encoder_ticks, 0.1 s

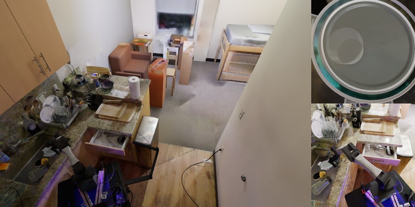R joints 22 173 132 -25 -29 -31, 501 271 -111, 14 58 -80, 88 -45 -17, 74. Camera -786 -352 1499, 67 -29 -68, -40 -92 0
2300,4020,3549,1767,1715,1694,74

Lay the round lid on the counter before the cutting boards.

2300,4022,3563,1794,1728,1694,74
